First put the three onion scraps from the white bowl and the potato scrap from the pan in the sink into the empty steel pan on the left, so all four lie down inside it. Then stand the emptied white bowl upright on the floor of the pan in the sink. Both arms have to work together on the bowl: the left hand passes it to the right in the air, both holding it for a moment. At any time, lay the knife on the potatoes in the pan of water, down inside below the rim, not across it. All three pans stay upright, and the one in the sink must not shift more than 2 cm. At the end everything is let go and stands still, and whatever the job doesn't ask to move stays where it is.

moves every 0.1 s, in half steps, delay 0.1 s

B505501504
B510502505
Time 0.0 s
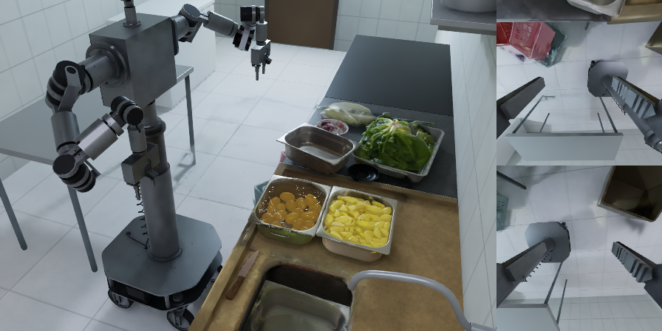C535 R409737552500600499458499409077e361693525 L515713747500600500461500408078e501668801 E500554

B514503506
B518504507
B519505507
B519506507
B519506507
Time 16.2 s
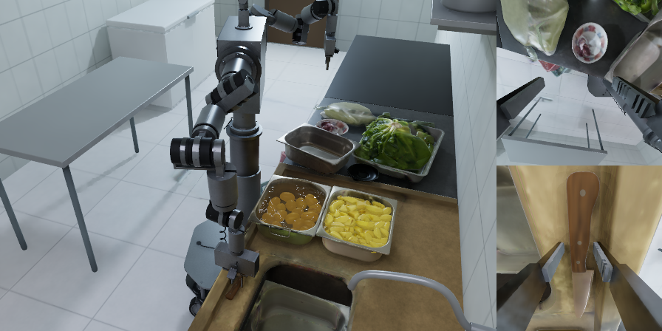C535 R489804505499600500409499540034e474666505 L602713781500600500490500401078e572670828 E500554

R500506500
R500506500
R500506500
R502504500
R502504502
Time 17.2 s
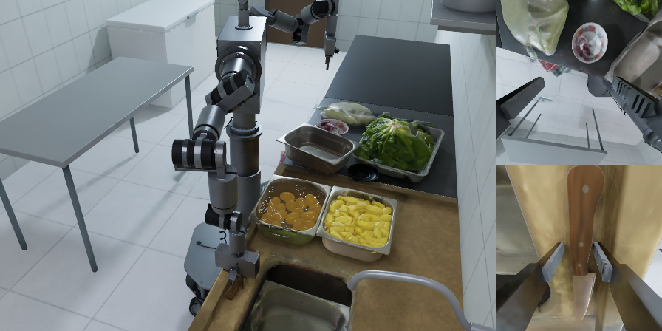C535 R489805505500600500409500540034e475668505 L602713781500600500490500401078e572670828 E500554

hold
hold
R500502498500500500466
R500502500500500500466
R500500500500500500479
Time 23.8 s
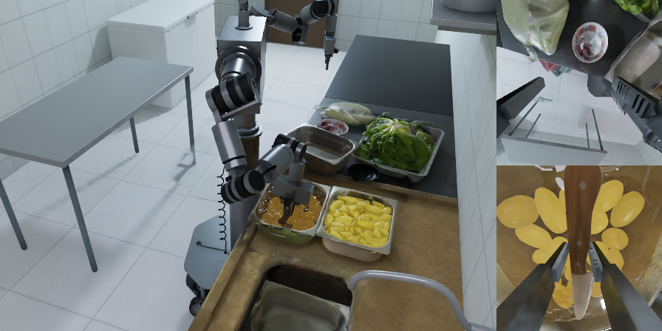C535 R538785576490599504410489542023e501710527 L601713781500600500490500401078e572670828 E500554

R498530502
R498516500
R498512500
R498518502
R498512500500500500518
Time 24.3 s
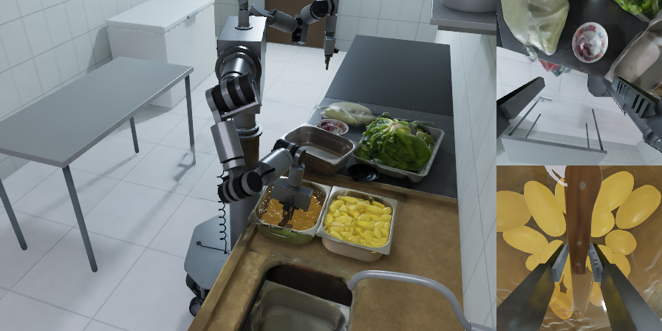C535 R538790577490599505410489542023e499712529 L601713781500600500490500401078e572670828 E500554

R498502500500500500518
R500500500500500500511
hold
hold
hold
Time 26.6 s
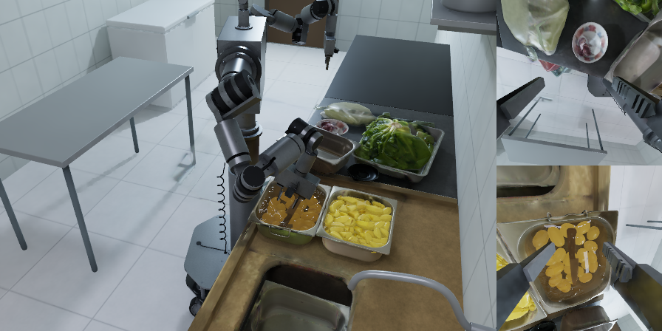C535 R533759561473596511414471542056e501700519 L601713781500600500490500401078e572670828 E500554

R578512455502520482500e490510503
R590514434502526478500e488514505
R593518410499530474500e483518506
R586522384497534474500e481520506
R568528362496536478500e481520508
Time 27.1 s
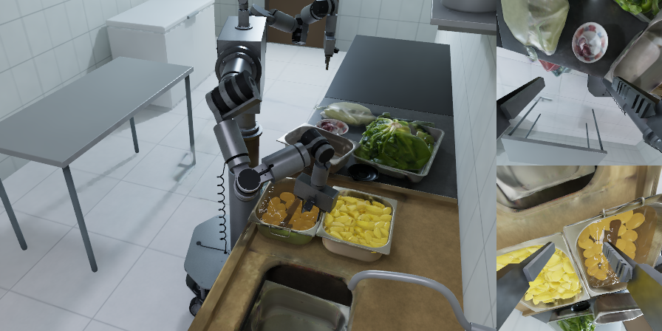C535 R557762543497599516422488561056e498704520 L601713781500600500490500401078e572670828 E500554

R542538345492536483500e481522510
R509548336491536487500e479524510
R473560338489534493500e475524513
R438572350490532501500e475524513
R412580371492528505500e477522512
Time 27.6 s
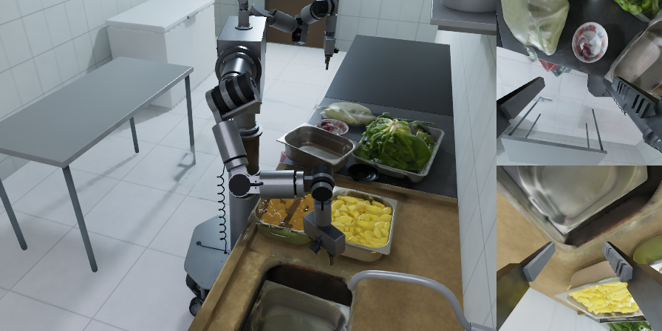C535 R560775501513599506444503583056e493709523 L601713781500600500490500401078e572670828 E500554

R395584397493522509500e477522514
R387584423495518513500e479520514
R390576449499514514500e485516512
R404562468501510512500e487512509
R428546484501506510500e491510507
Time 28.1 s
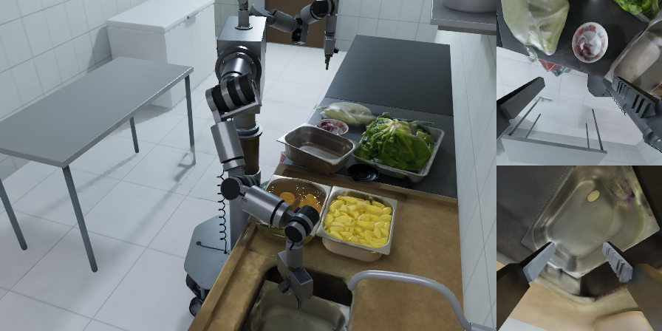C535 R533795479504600500459502591056e487714526 L601713781500600500490500401078e572670828 E500554

R457528492501502506500e494506505
R484512498e498502502
hold
hold
hold
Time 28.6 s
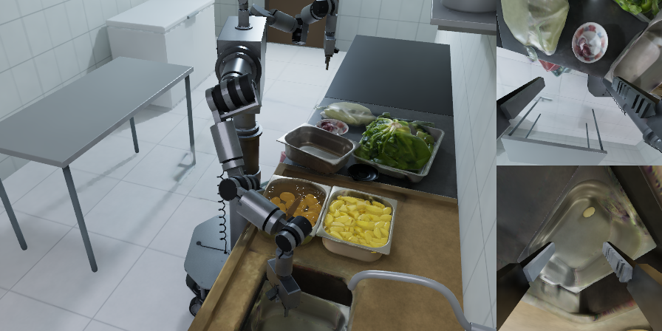C535 R525800477501600500461500592056e486715527 L601713781500600500490500401078e572670828 E500554

hold
R500506502498502504500 L502512504496500500472
R500512504497504506500 L505522506494500501472
R498514504497502508500 L505528508494500501490e481488530
R498514504497502508500 L507528507492500501500e480482534
R501514506497502508500 L505526510492500501500
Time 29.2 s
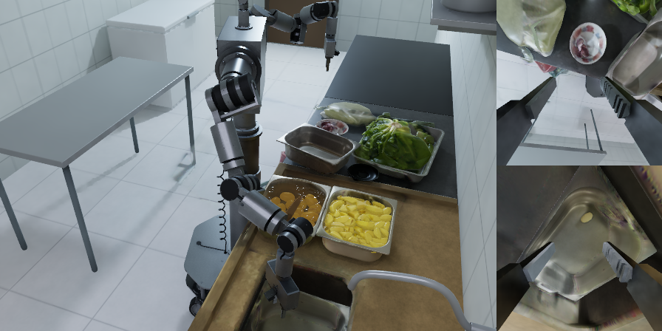C535 R523803478495600499463499593056e487716528 L603717781500600495489495401051e569670832 E500554

R501514506499502508500 L505526508494500501500
R500514504499504508500 L505528508494500503500
R500514504497504506500 L505526508492500503500e484500518
R500514504497502506500 L507526507492500501500e484498520
R498514504497502508500 L507526507494500501500
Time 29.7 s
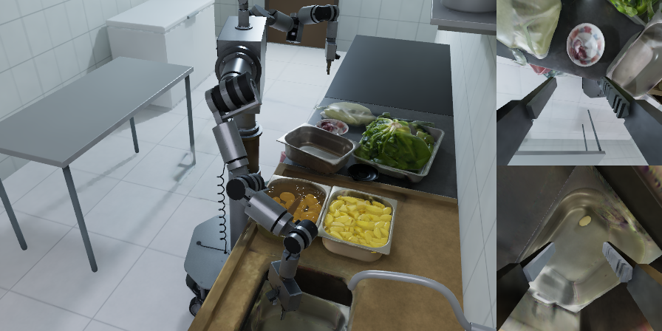C535 R523807479488599497465499594056e492716529 L605723783499599488489488401050e565670836 E500554

R501512506497502508500 L505528508494500501500
R501514506497502508500 L505528508492500501500
R498514504497502508500 L505528508492498501500
R500512504499504508500 L505528508492498501500
R500514504499504506500 L505528508492500501500
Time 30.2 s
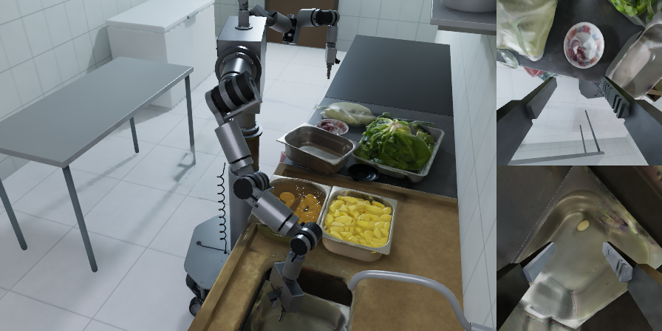C535 R522810480480598495468499595056e498716531 L606731785498598481489481402050e562673840 E500554

R502512504497502506500 L505526508494500503500
R500512504497502508500 L505526508494500503500
R500514504497502508500 L505526506492500501500
R500514502497502506500 L505526508492500501500
R500512502497502506500 L505526508494500501500
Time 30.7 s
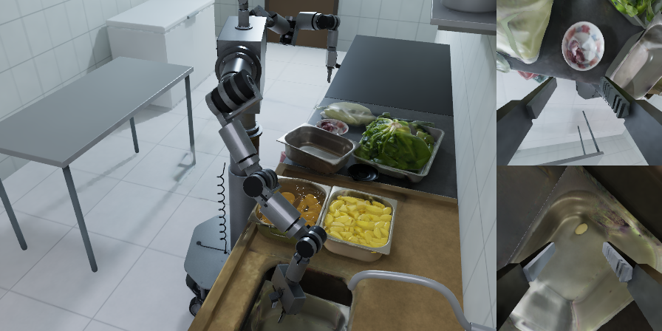C535 R522814481473596493470499595056e506715532 L608738787497597475489475404050e559676841 E500554

R500512504497504508500 L507528507494500501500
R500514504497504508500 L507528507492500501500
R502512504497502506500 L505528508492500501500
R504510504499502506500 L503526506492500503500
R500514502499502506500e516516500 L505526506492500503500
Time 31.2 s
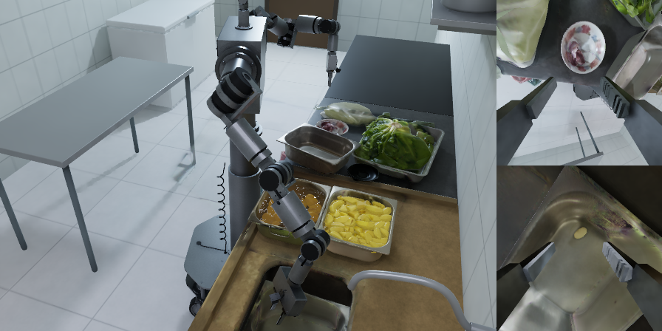C535 R521817482466593491473500596056e518710533 L609745789496595468489468406050e556680842 E500554

R496522500 L507530507494500501500
R496520500500502504500 L507526507494500501500
R496522500498502504500 L505528506492500501500
R494522501498502504500 L505530506492500501500
R494520501 L507528507492500501500
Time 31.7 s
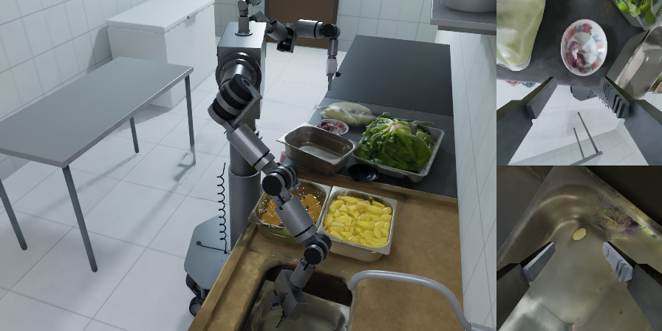C535 R520822482462592490474500597056e521715533 L611751791495592462489462408050e555686843 E500554

R494524503498502504500 L507530507492500501500
R494518501e501534508 L505524506494500501500
R494522499e498526504 L505528506494500501500
R490526501 L507528505492500501500
R490526499 L507528505492500501500
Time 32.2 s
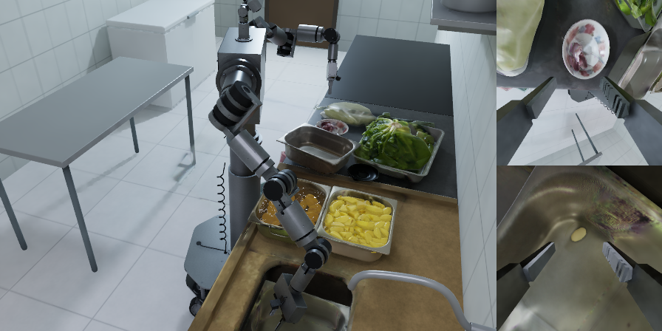C535 R519827483460591490475500597056e521720533 L612758793495590456489456411050e555693843 E500554

R490524497 L505526506492500503500
R490526497 L505528506492500503500
R489524495 L507526505492500501500
R489526495 L507530507492500501500
R490524497 L507526505494500501500
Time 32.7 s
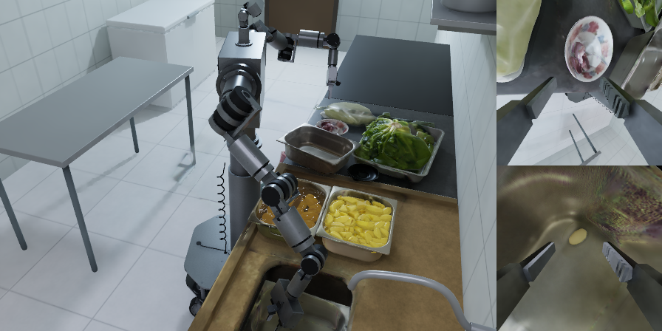C535 R517833482460591490475500597056e520725533 L613766795493586450490449414050e556699841 E500554

R494514499 L504516502
R494512499 L502514502496500500500
R494516497 L502518504494500501500
R492518497 L504520504
R492516497 L504516504496500500500
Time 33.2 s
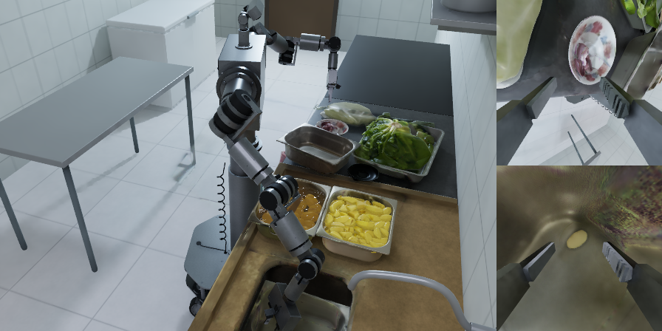C535 R515837482460591490475500597056e519729532 L614771796493584446490446417050e557703840 E500554

R494516499 L504516504494500501500
R494512499 L502514502
R494512499 L502514502496500500500
R496510498 L502510502
R496510498 L504510502
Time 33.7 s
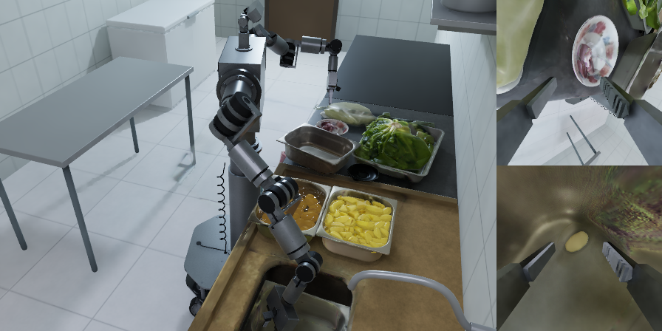C535 R514840481460591489475500597056e518731531 L615774797492582443490443419050e558706838 E500554

R496510498 L504510502498500500500
R496508498 L502508502
R498508498 L502508502498500500500
R498508498 L502508500
R498506498 L500506500498500500500
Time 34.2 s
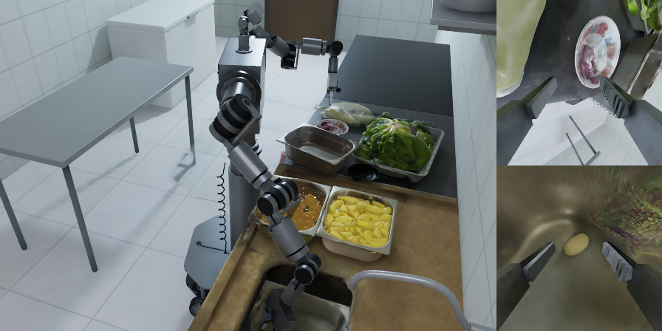C535 R513843481460591489475500597056e517733531 L616776798492581442490441419050e559708838 E500554

R496504498 L500506502
R498504498 L502506502498500500500
R498506498 L502504500
R498506498 L502506500
R498504500 L500506500498500500500
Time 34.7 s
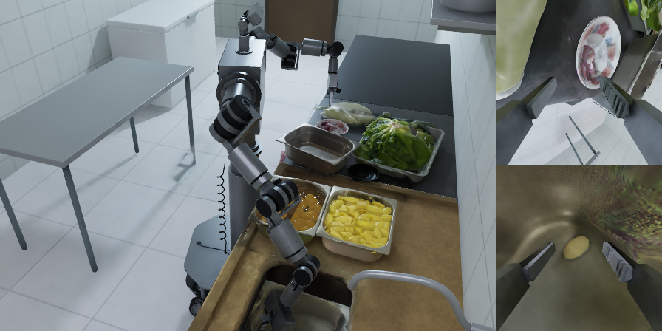C535 R512844481460591490475500597056e516734530 L616777798492580441490440420050e559709837 E500554

R498504500 L500504500
R498504498 L502504500
R498506498 L502506500
R498506498 L502506502498502500500
R496506500 L500506502
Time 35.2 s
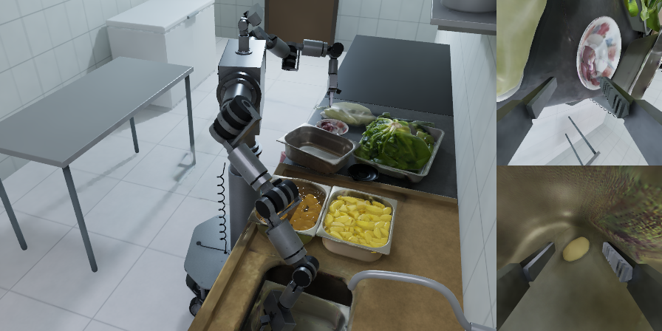C535 R511845480460591489475500597056e515735530 L616779798492579440490439421050e560709836 E500554

R498504500 L502502500
hold
hold
hold
hold
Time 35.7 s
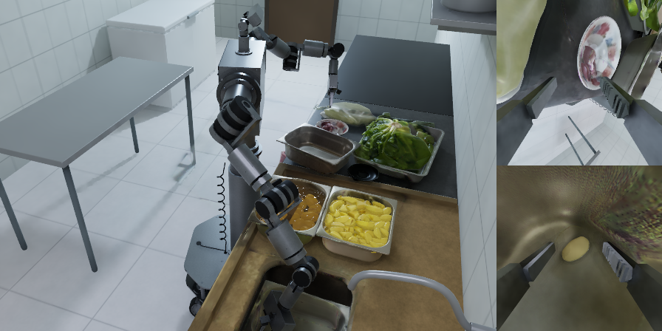C535 R511845481460591490475500597056e515735530 L616779798491579439490439422050e561710835 E500554

R500502500
R502504498
R502506498
R500506498
R502504498
R502504498
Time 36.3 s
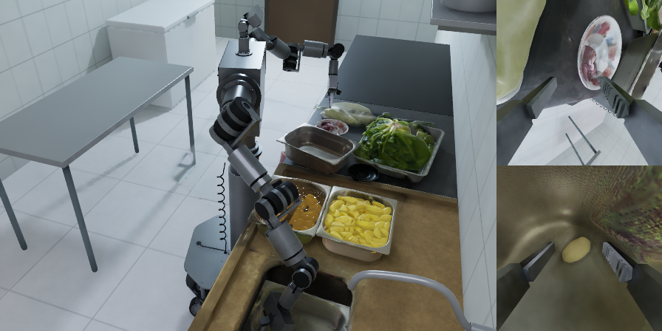C535 R511846480460591489475500597056e515736529 L616779798491579439490439422050e561710836 E500554

R502506500
R502504500
R502504498
R500506498
R502506498
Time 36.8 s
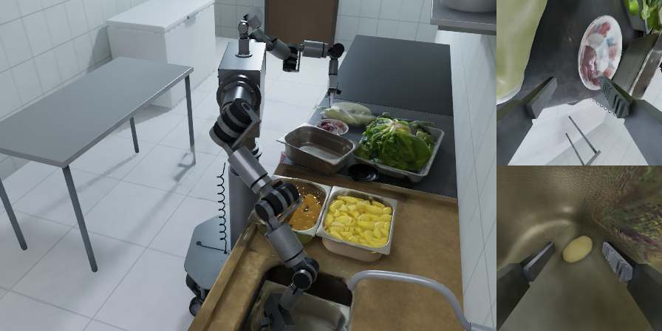C535 R512847480460591490475500597056e515738529 L616780798491579440490439422050e561711836 E500554

R502504498
R500504498
R500506500
R500504500
R500504500
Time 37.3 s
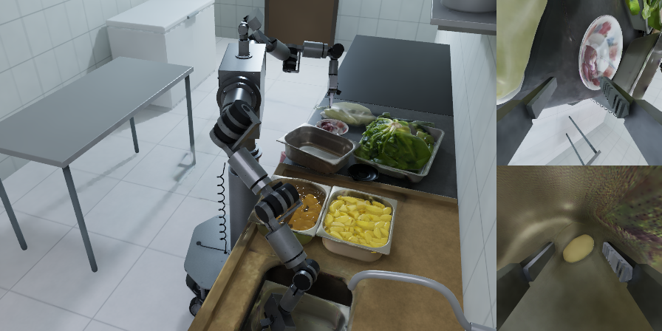C535 R512848480460591490475500597056e515739529 L616780798491579440490439422050e560712836 E500554

R500506500
R500506500
R500506500
R500500500
hold
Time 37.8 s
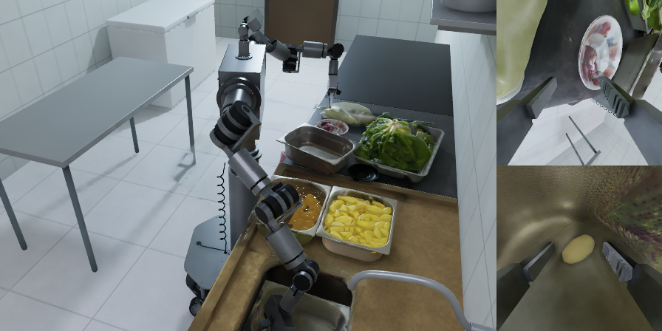C535 R512849480459591489475500597056e515740529 L616780798491579439490439422050e560713837 E500554

hold
hold
R500502500500500500460
R500502500500500500460
R500500500500500500464
R500500500500500500465
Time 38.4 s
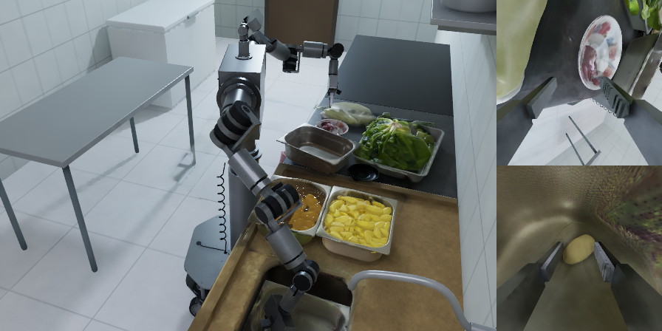C535 R512849480459591490475500597036e515739529 L616779798491579439490439422050e560712837 E500554

R500502500500500500466
R500502500500500500465
R506488501
R512474503
R525442507
R532426503
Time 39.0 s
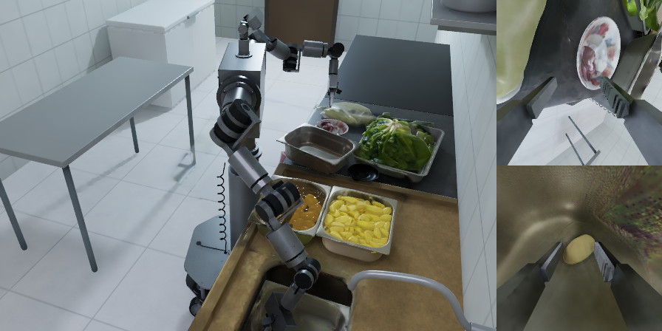C535 R513847480460591490475500597036e515738529 L616779798491579439490439422050e561711836 E500554

R525442507e475558563
R528436513e466592576 L498506498e498508502
R533418527e481568562 L498518502
R533408523 L500512500
R536408516 L500506500
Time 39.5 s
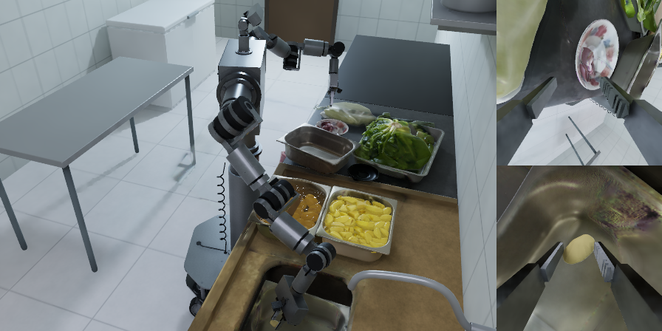C535 R522825482460591489476501597036e514743539 L617777798492579439489439422050e561709835 E500554

R528406515501500494490
R522406516502500486490
R512406517504500483490
R506404519504500481490
R506404517504500481490
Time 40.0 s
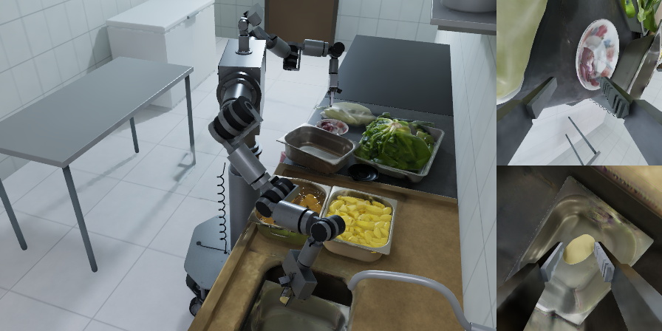C535 R529801485468594491475501597036e516745543 L617778798492579439490438422050e561709835 E500554

R506404517504500481490
R506404517504500481490
R511404523506504481490e637418537
R513402523504504481490
R512400519504502481490
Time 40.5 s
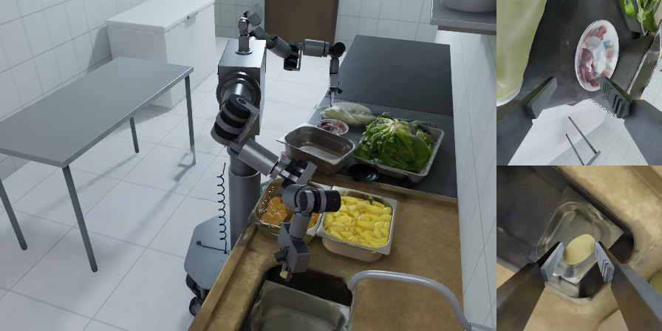C535 R528773490485599495475501597036e535734548 L617778797492579439489438422050e562709835 E500554

R507442511503502490490
R502480504 L500496498
hold
L500506500
L500504500
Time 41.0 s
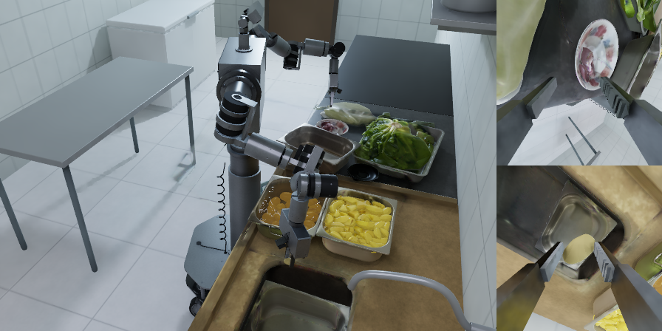C535 R531763492492600496475501597036e545722549 L617778798492579439489438422050e561707834 E500554

hold
R504498498e500500500
R509494491494500499490e498502502
R516490482486500500490e499508508
R528484477482500500490e497510512
R541478471478500498490e496512515
R555474470474498497490e496516519
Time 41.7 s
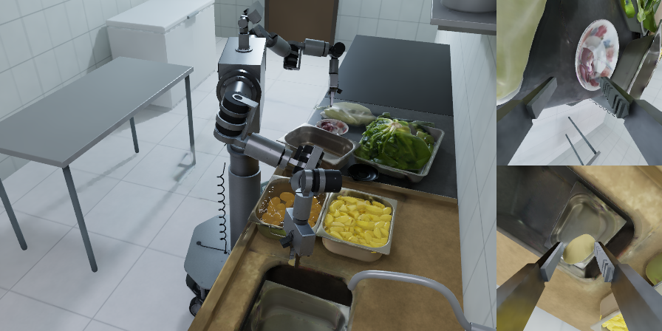C535 R535760488493599486476512596036e544724550 L617778798492579439489438422050e562707834 E500554

R572470474469494495490e494520523
R589466484469492491490e493522527
R604464497468490487490e491522529
R622466515470486483490e490524533
R637470540474482481490e490524537
